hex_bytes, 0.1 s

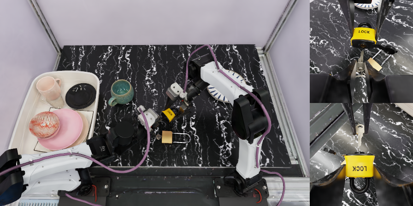R 45 785 421, -73 47 -50, -61 -11 79, 47. L -12 775 377, 69 26 67, 67 11 -73, 18. Camera 962, -2 86 51, 100 2 0

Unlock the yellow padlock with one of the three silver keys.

800800800800800800F638007FE827800800800FFF
